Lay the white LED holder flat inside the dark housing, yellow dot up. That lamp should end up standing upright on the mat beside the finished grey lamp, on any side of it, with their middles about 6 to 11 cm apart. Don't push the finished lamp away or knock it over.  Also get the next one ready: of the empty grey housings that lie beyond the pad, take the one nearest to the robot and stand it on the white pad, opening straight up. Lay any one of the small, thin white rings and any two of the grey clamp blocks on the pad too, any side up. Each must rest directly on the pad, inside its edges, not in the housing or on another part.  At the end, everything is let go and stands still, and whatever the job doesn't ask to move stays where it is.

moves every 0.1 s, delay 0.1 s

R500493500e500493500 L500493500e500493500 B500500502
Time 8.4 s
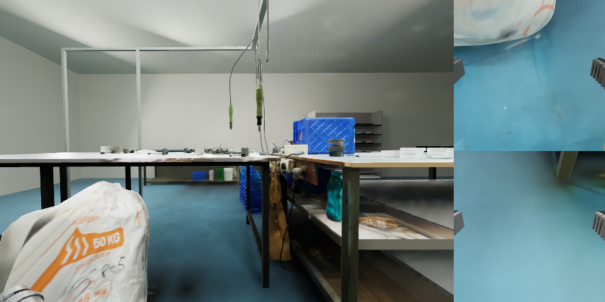C501 R601652326501563578600499500093e615630202 L402648346502594533600499499092e392633287 E500502

R501487499e501485500 L500488499e499486499
R502485499e500476496 L500485499e498482495
R502483498e500475496 L499484498e499480495
R501484498e500479498 L499484498e499482497
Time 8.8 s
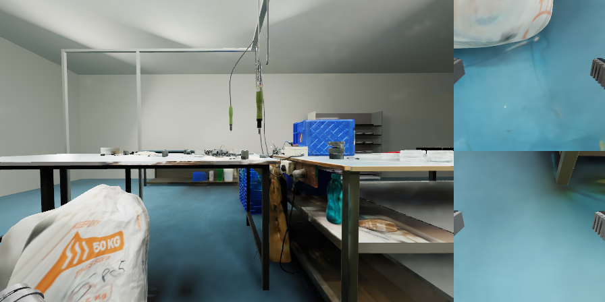C501 R601651327501562578600499500093e615631203 L402647346502594533600499499092e393633287 E500502

R501485499e501481499 L500485499e499483498
R502484499e501481500 L500485499e499483498
R502484498e501482499 L499484499e499483499
R501484498e501482499 L499484499e499483499
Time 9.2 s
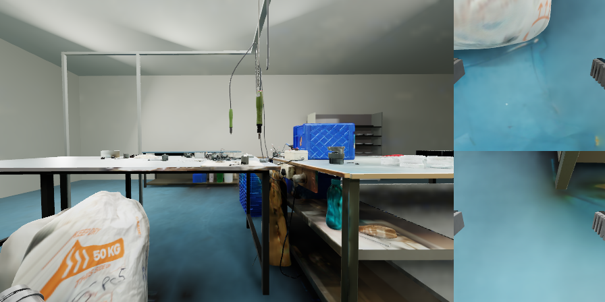C501 R601652327500562578600499500093e615630202 L402648346502594533600499499092e393633287 E500502

R502484499e501482500 L500485498e499483498
R502484499e501482500 L500485498e499483498
R501484498e501482499 L500485498e499483499
R501484498e501482499 L500485499e499483499
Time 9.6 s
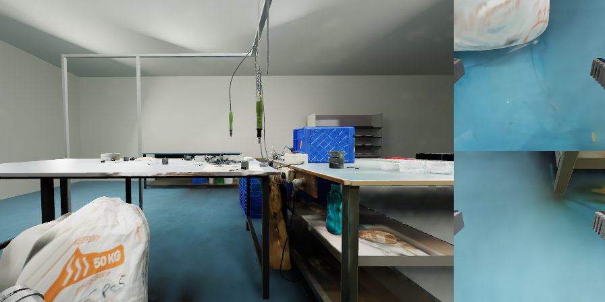C501 R601652326500562578600499500093e615630202 L402648346502594533600499499092e393633287 E500502

R502484499e501482500 L499484499e499483499
R502484499e501482500 L499484499e499483499
R501484499e501481499 L500485499e499483499
R501484499e501482499 L500485498e499483498
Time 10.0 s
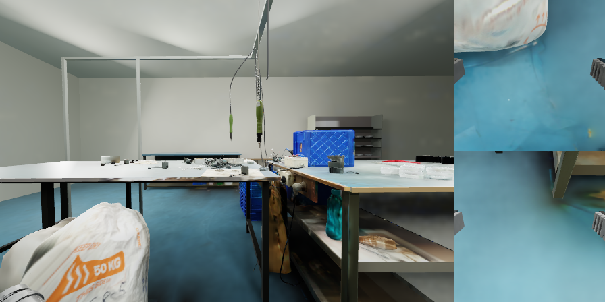C501 R601652326500562578600499500093e615630202 L402648346502594533600499499092e393634287 E500502

R502484498e501482499 L499484498e499483499
R502484498e501482499 L499484499e499483499
R501484499e501482499 L500485499e499483499
R501484499e501482499 L500485498e498483498
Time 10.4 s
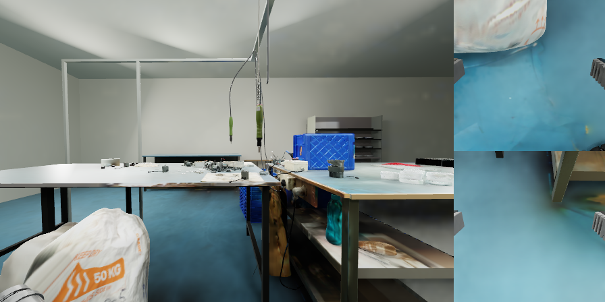C501 R601652326501562578600499500093e615630202 L402648346502594533600499499092e393634287 E500502

R502484498e501482499 L500485498e498483499
R502484498e501482499 L499485499e499483499
R501485499e501482499 L499484499e499483499
R501484499e501482500 L500484499e499483499
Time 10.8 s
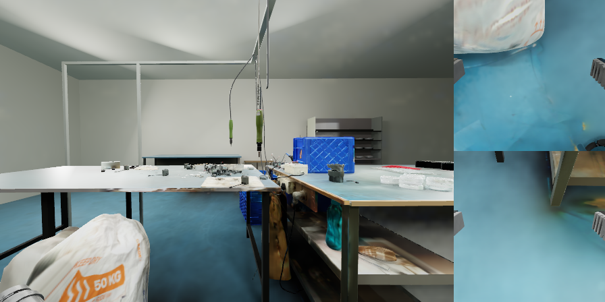C501 R601652326501562578600499500093e615630202 L402648346502594533600499499092e393634287 E500502

R502484498e501482499 L500485498e499483499
R502484498e502481499 L500485498e499483499
R501484499e501481499 L500485499e499483499
R502484499e501482500 L499484499e499483499
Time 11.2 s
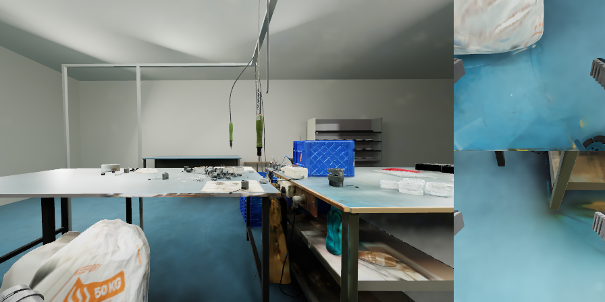C501 R601652326501562578600499500093e615630202 L402648346502594533600499499092e393634287 E500502

R502484498e501482499 L499484499e499483500
R501485498e501482499 L500485498e499483499
R501485499e501482499 L500485498e499483498
R502484499e501482500 L499485499e499483498
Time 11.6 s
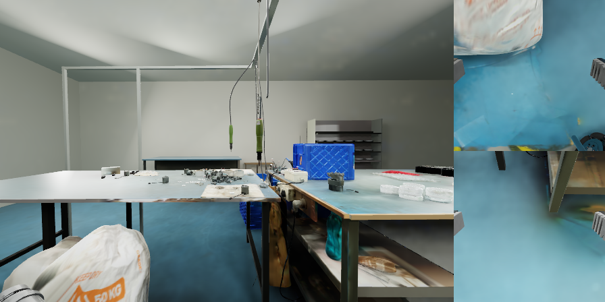C501 R601652326501562578600499500093e615630202 L402648346502594533600499499092e393634287 E500502

R502484498e501481499 L499484499e499483499
R502484498e501482499 L500484498e499483499
R502484499e501482500 L500485498e499483499
R501484499e501482500 L500485499e499483498
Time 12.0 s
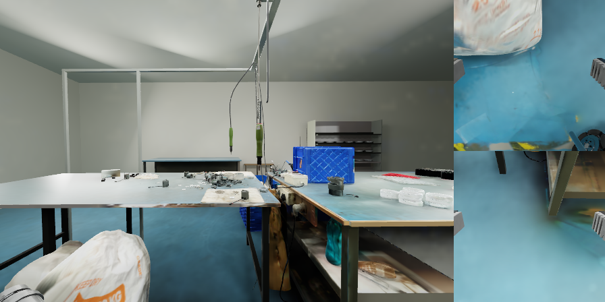C501 R601652327501562578600499500093e615630202 L402648346502594533600499499092e393633287 E500502

R501484499e501481500 L500484499e499483499
R501484498e501482499 L499484499e499483499
R501484498e501482499 L499485499e498483499
R502484499e501482500 L500485498e498483498
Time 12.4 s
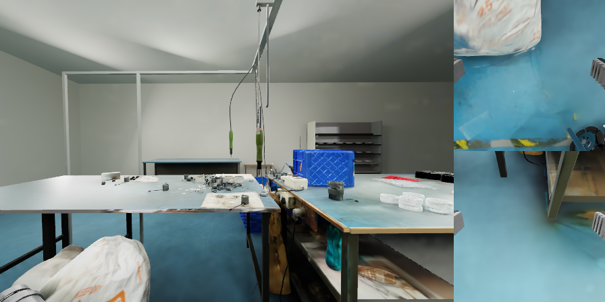C501 R601652326501562578600499500093e615630202 L402648346502594533600499499092e393633287 E500502

R502484499e501482500 L500485498e499483499
R501484498e501482499 L499485499e499483499
R501484498e501481499 L500484499e499483499
R502484499e501481499 L500484498e499483499
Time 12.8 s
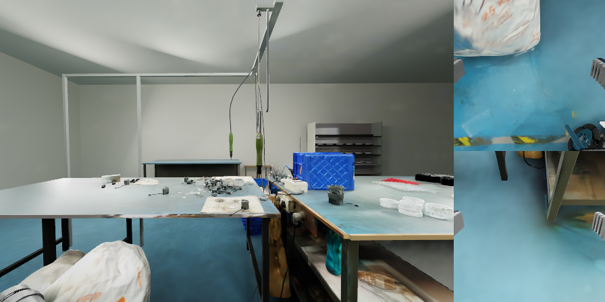C501 R601652326501562578600499500093e615630202 L402648346502594533600499499092e393634287 E500502

R502484499e501482500 L499485498e499483499
R501484499e501482500 L499485499e499483499
R501484498e501482499 L500485499e499483499
R502484498e501481499 L500484498e499483499
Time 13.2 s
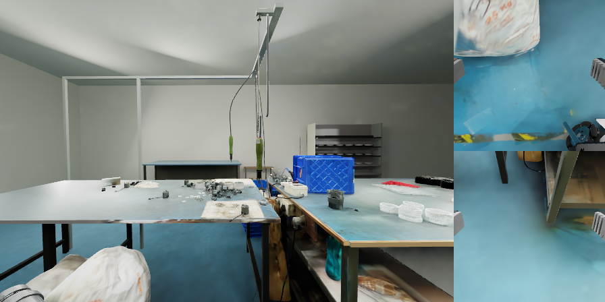C501 R601652326500562578600499500093e615630202 L402648346502594533600499499092e393633287 E500502

R502484499e501482499 L500484498e499483499
R501484499e501482500 L499485499e499483499
R501484498e501482499 L499485499e499483499
R502485498e501482499 L500484499e499483499
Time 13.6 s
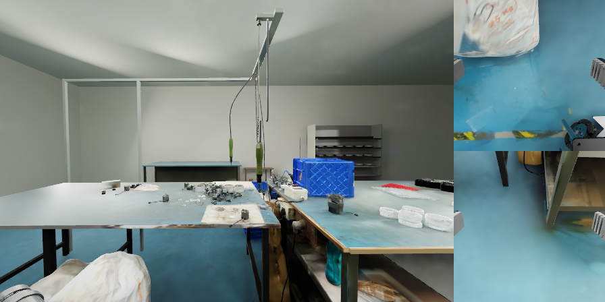C501 R601652326500562578600499500093e615630202 L402648346502594533600499499092e393633287 E500502

R502485499e501482499 L500485498e499483499
R501484499e501482500 L500485498e499483498
R501484498e501481499 L500485499e499483499
R502484498e501481499 L499484499e499483499
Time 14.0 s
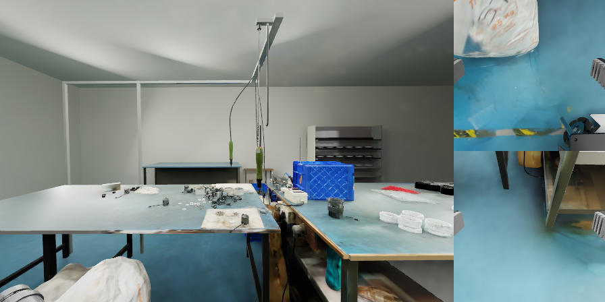C501 R601652326500562578600499500093e615631202 L402648346502594533600499499092e393634287 E500502

R502490499e501488500 L499490499e499489499
R501497499e501495500 L500498499e499496499
R502501498e501498499 L500502498e499500498
R502501498e501497499 L500502498e499500498
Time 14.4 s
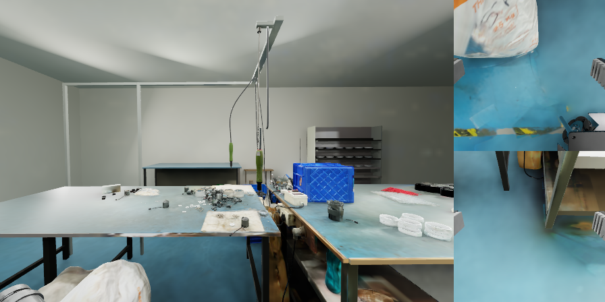C501 R601652326501562578600499500093e615630202 L402647346502594533600499499092e393633287 E500502

R501501499e501498499 L499501499e499499498
R501501499e501498499 L499501499e498499498
hold
hold
